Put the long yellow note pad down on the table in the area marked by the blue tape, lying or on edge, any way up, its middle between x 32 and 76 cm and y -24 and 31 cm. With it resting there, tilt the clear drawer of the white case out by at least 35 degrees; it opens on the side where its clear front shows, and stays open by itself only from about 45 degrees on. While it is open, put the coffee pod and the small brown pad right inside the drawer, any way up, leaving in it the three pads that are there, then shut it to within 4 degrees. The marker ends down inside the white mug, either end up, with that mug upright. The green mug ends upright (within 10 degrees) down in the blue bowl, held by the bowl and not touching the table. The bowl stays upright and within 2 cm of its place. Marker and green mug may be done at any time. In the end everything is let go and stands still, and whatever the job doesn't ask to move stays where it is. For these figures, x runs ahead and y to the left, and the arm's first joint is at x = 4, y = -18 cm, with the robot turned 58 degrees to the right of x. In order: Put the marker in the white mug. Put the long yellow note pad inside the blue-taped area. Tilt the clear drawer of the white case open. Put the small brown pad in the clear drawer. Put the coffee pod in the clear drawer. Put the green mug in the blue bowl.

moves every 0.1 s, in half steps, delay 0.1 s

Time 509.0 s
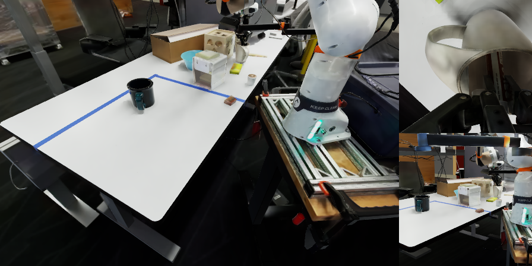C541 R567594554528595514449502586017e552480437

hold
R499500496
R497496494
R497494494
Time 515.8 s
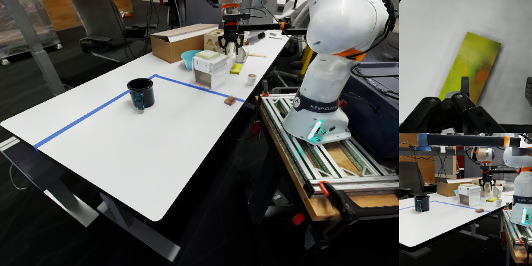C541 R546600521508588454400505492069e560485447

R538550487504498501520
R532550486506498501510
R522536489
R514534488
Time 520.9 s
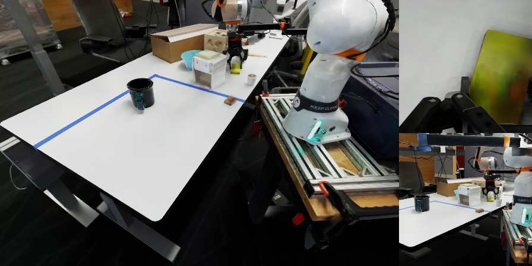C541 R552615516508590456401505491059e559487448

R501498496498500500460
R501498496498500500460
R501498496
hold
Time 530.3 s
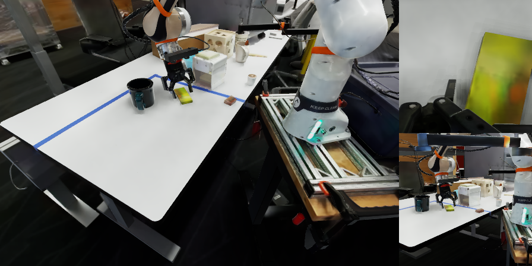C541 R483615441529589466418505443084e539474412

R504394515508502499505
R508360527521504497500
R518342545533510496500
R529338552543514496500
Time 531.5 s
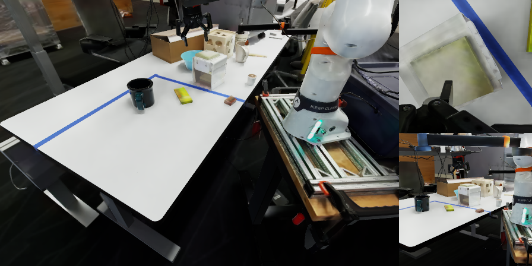C541 R499569473513599495407510464089e572453404

R558512597509498523500
R538512574508498519500
R514508542506498513500
R497504522505498509500
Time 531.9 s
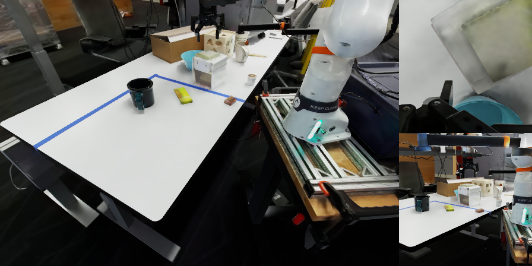C541 R511571488504600498406503466089e577452406

R489502509503498506500
R487502506503498506500
R489502507503498506500
R489502507503498504500
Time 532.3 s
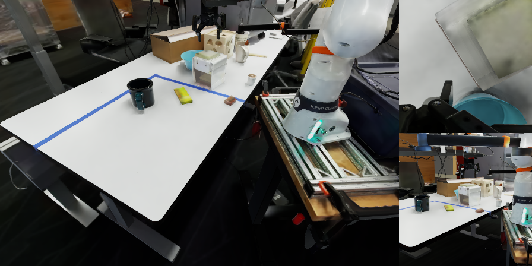C541 R511571489502600499406501466089e577452406

R491500505
R494500503
hold
hold
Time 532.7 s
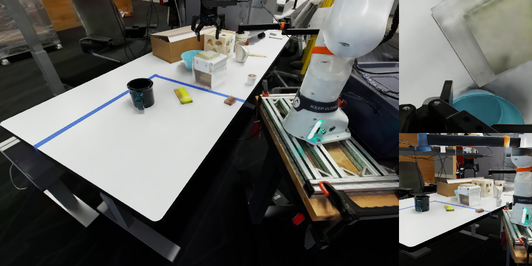C541 R510571489500600500406500465089e577452406

hold
hold
hold
hold
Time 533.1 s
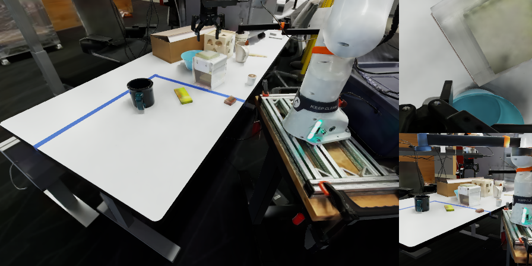C541 R510571489500600500406500465089e577452406

hold
R495520505500494500500
R491536509500488500500
R493536509500488500500
R492542511500490498500
R490542513500490498500
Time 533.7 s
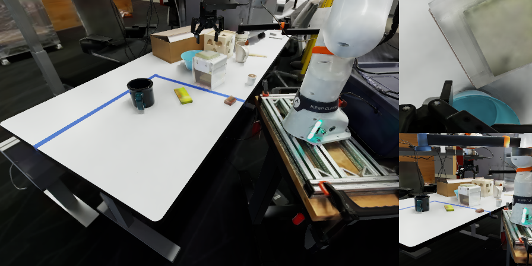C541 R509574490499600500408499461089e575453407

R488540513500490498500
R490530511500494498500
R493526509
R493520509502496498500
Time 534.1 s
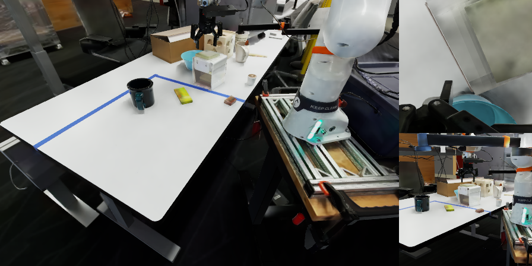C541 R508580490500600499410499457089e571454409

R491520509
R491520507
R493522507
R493524507500498500500
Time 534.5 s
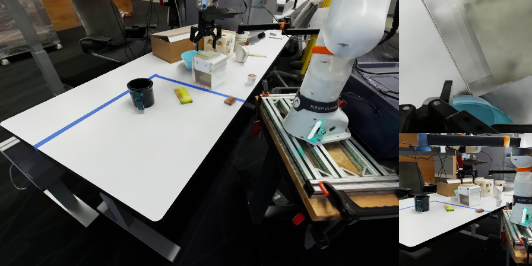C541 R507583490500600500410500456089e569455409

R495518505
R497512506
R497506506
R495504505
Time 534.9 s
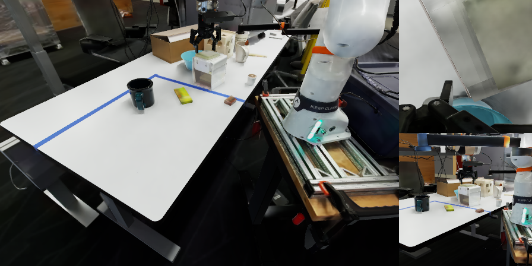C541 R507585491500600500411500455089e568456410

R495502505
R496502503
R497502504
R497500504
R497500504
R497500504
hold
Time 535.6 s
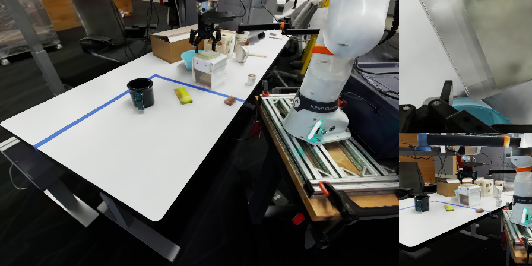C541 R507585491500600500411500455089e567456410

hold
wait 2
R497500494
R491500489
R488500484
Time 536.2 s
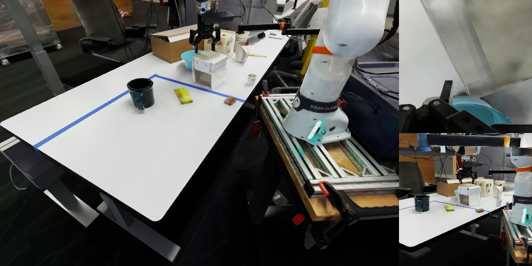C541 R506585491500600500411500455089e567456410

R487500480
R490508483
R494514487
R497518490
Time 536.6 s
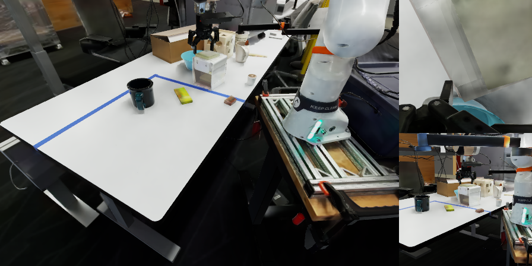C541 R505586489500600500411499454089e567456410

R499520492
R499522494
R499524492
R499530492
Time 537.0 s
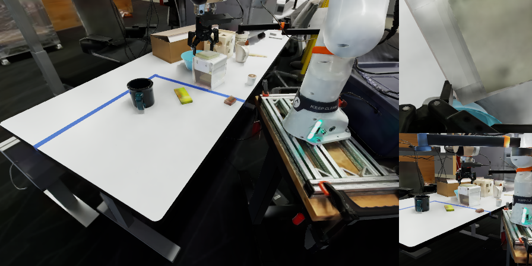C541 R505587489499600500411499454089e566456411

R499530492
R501530492
R501530492
R501530492
R501530490
R501530490
R501530490
R501530490
R508536503500508498500
R516542516503514496500
R520544529507528493500
R525546540512540489500
R527548542516548486500
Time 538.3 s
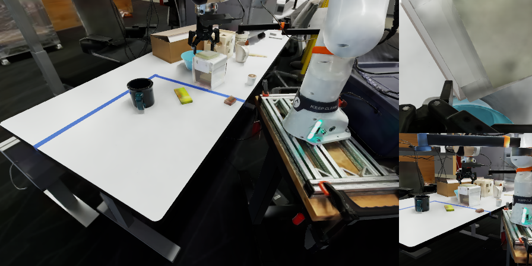C541 R506587492499600501408499461089e565457411

R525550540518550484500
R524548533521550483500
R520544529522548483500
R521542525525546481500
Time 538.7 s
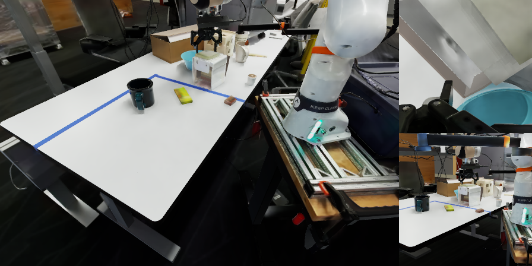C541 R509589501505599510401506487089e561459412

R519540523527546481500
R521536523531538480500
R523528527535530479500
R524522530528524486500
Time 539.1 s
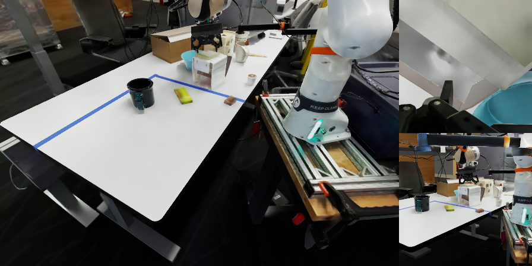C541 R512594504516597520401515507089e555462411

R524520530517522496500
R526516530506518503500
R526508532497514508500
R523506527492514511500
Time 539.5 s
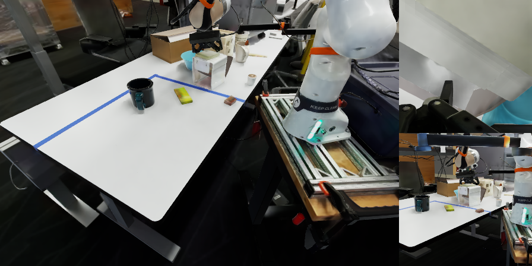C541 R514598507519596523402515516089e551465411

R515506522492510513500
R512506518492508511500
R508506513493506509500
R505508511493506509500
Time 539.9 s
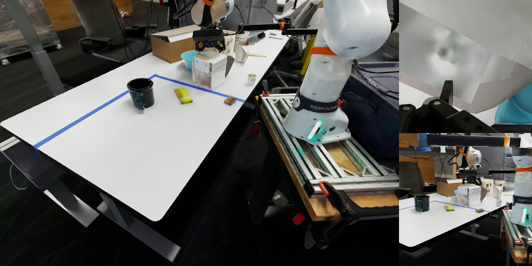C541 R517599510514597518403510521089e552465415

R505508511491506507500
R505506509493504505500
R503504504496502503500
hold
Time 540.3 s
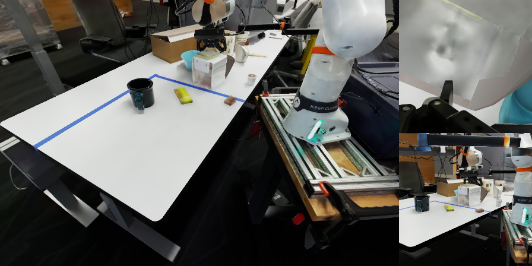C541 R518600512511598515403507523089e553466417

hold
R499500496
hold
hold
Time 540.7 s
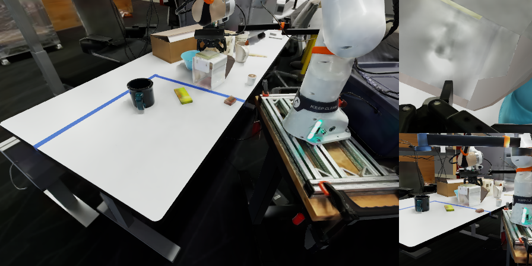C541 R517600512510598515403507523089e553466418

R502498498
R504498499
R502498498
R502498498
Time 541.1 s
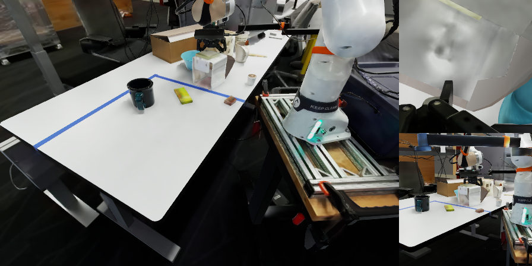C541 R518600512510598514403507523089e553466418

hold
hold
hold
R500480498
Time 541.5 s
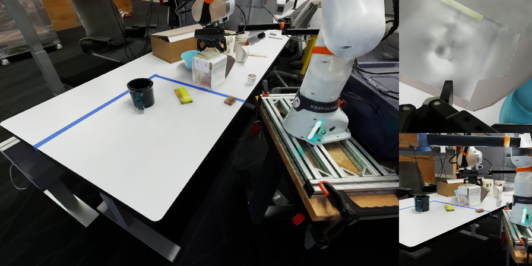C541 R518600512510598514403507523089e553466418

R500460498
R497416477
R494376455
R486362411502504500500
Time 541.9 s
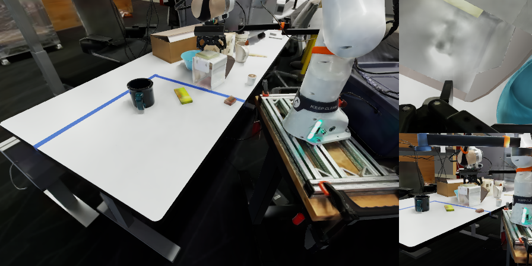C541 R517593512511599513403508522089e557463415

R479366372502508500500
R484396336506512503500
R490420319509514505500
R500452308517518508500
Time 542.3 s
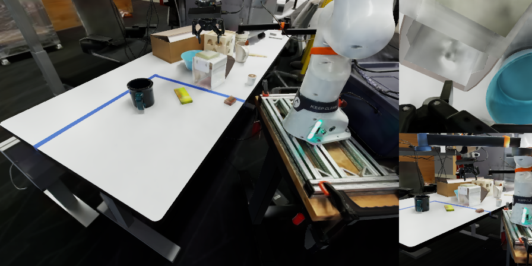C541 R512576498512598515404508525089e569455407

R506470303523522509500
R513494302527524512500
R516508304530526514500
R533534315529530512500
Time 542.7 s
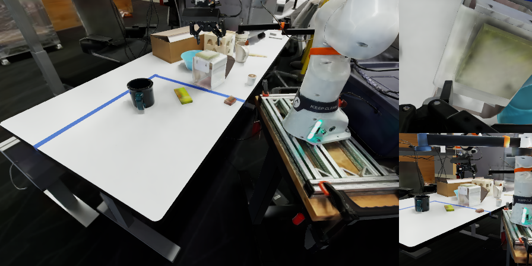C541 R511571473513596525406504535089e588449400

R550554325525532509500
R567576346520534505500
R579592363514536502500
R584602386510534497500
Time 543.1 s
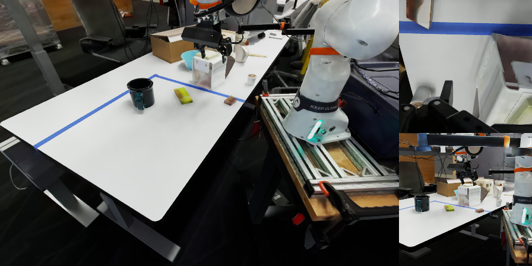C541 R518581445518593533415498552089e597448396

R584604404506532497500
R568594428504526497500
R552582444502520498500
R527558463502512502500
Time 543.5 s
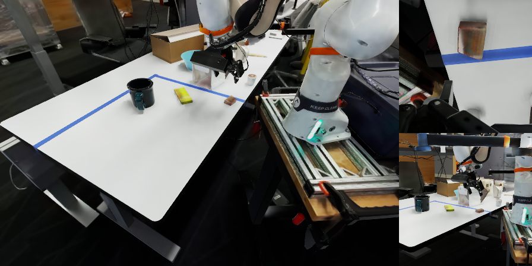C541 R530593434527591531423501563089e594448395

R509538475501506504500
R498522484501502506500
R494516485501500506500
R492514485503500506500
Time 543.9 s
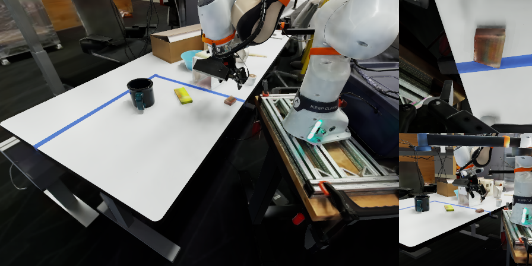C541 R533597432530591530425503566089e590448395

R492514485503500506500
R496512487501498506500
R499510492
R501504496
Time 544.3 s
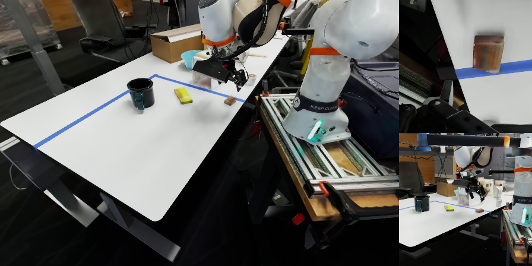C541 R532599431527591530425501566089e590448395

hold
hold
hold
hold
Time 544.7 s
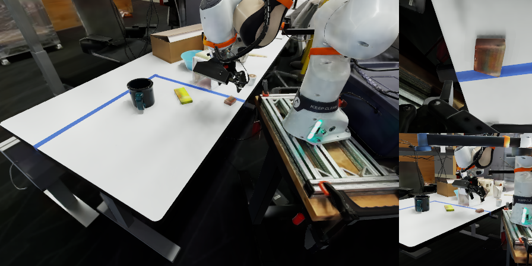C541 R532599430527591531425500566089e590448395

hold
hold
hold
hold
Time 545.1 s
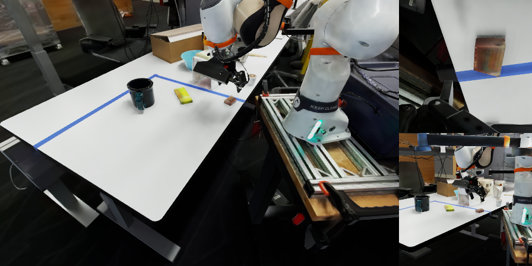C541 R532599430527591530425500566089e589448395

R502516502500498500471
R505532505500498500471
R511550508500498500474
R515560508500498498485
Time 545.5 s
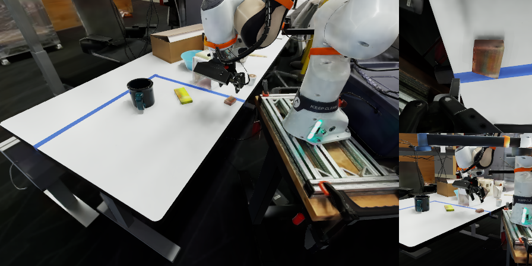C541 R532601431525592531424499565065e587449396

R513550510501500496495
R513546512
R510542515
R508538519
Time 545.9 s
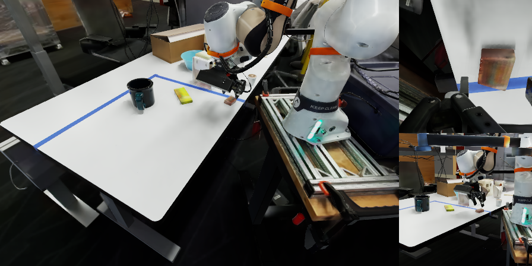C541 R534607431525592531423500564060e581449397

R506532519
R502528518
R500526518
R500526518
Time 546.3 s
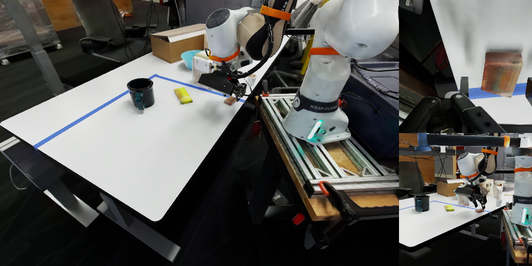C541 R535611432526591531423500564060e577450398

R502526518
R502526516
R500522514
R498516514
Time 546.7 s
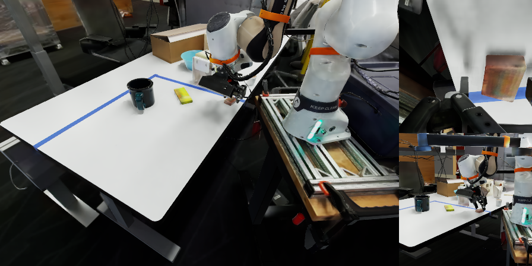C541 R536613433526591531423500564060e574451399

R496512512
R496510512
R496508512
R496508512
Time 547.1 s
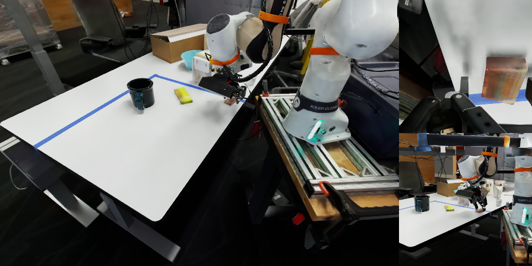C541 R536614433526591531423500564060e572452399

R499508510
R497506506
R498504500
hold
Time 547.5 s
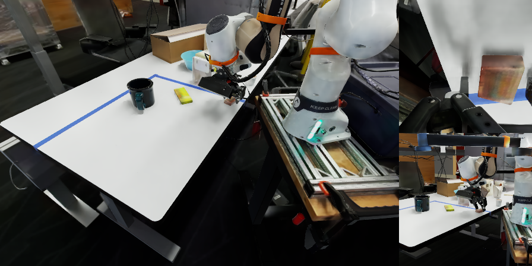C541 R536615435527591531424500565060e571452400

hold
hold
hold
hold
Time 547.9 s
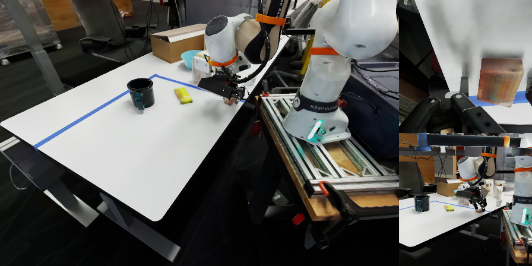C541 R535615434527591531424500564060e570452400

hold
R502498500500500500460
R502498500500500500460
R502498500500500500460
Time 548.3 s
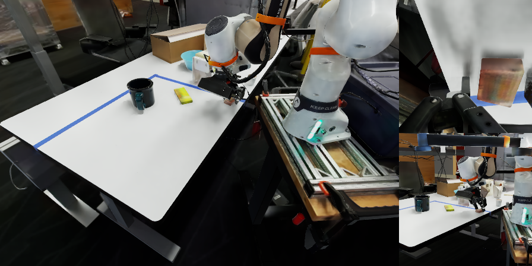C541 R536615434527591531424500565048e570452400

R502498500500500500460
R502498500500500500462
R502498500500500500462
R502498500500500500462
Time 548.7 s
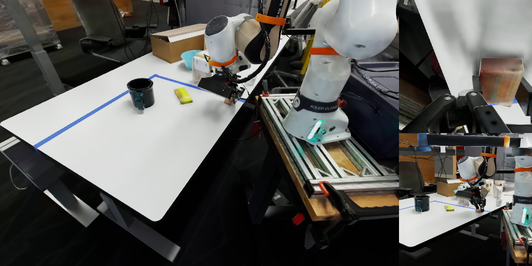C541 R536615434527591531424500565039e571452400

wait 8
R500468498
R502436498
R498396512498512500490
R495366520494524501490
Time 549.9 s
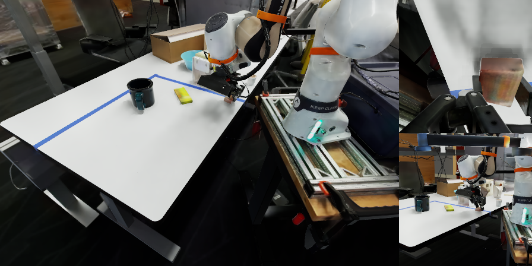C541 R535609436527591532425499566039e578451398

R488360531492540501490
R482366542490552501490
R479380552488558498490
R476394561488562496490
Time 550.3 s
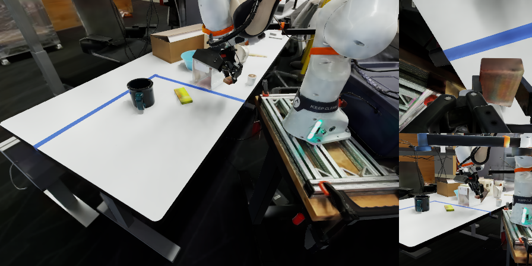C541 R534591442532591525440499580039e593448396

R473408569488564498490
R470416575488564500490
R469426583485564506490
R466436588485566510490
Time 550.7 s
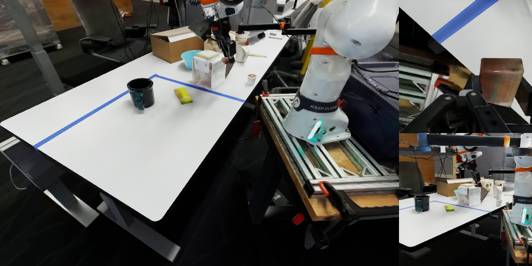C541 R532576453535593511469500595039e596448396

R467450594484564516490
R467460598481564520490
R469474599479562521490
R471484599475560521490
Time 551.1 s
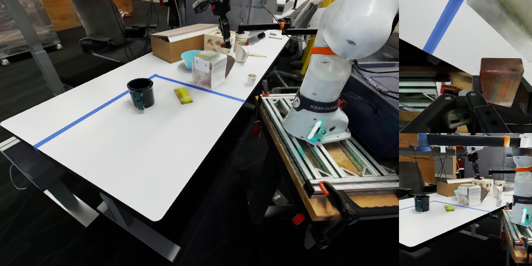C541 R530566468525597494502505600039e593449399

R474498599472558516490
R476508602470556514490
R476520604468556512490
R476528606466554510490
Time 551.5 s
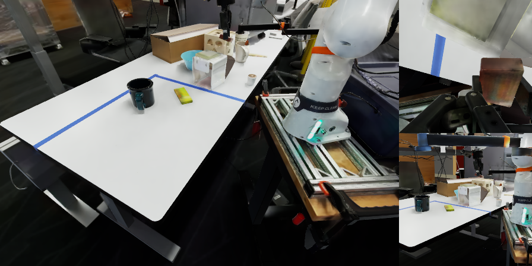C541 R530564482508597477534519592039e585451405

R478536604467550508490
R478540602467548506490
R476540588469536502490
R474536573474528500490
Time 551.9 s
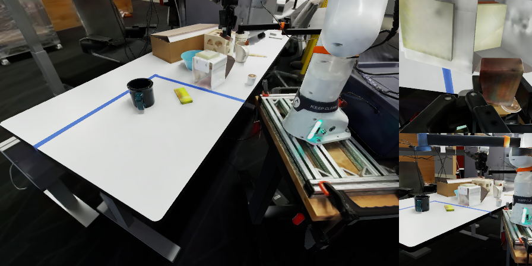C541 R532568497493592460560536572039e571457417

R469526548482514502490
R466518530490504503490
R464510515494500503490
R465504507496498503490
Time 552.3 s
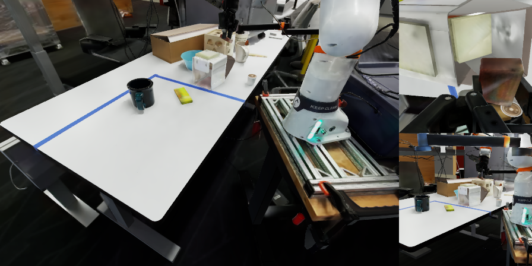C541 R532571502491589456565539565039e564463424

R467502504496498503490
R469502502496498503490
R475506503
R484508502
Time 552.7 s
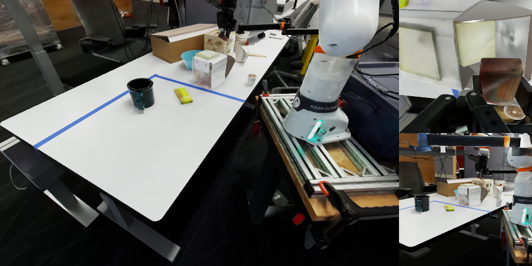C541 R529570503490588455565541565039e563465426

R492506501
hold
hold
R502496498
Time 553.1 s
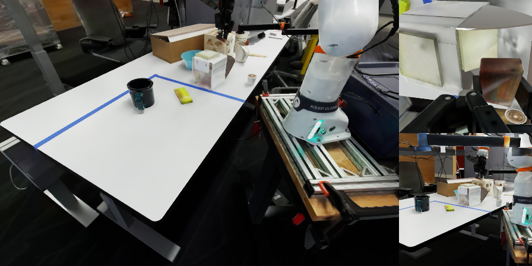C541 R528572503491588454564541565039e561466427

R502496498
R502496498
R502496498
R501496496
R501496496
R499498496
R499498496
R501498496
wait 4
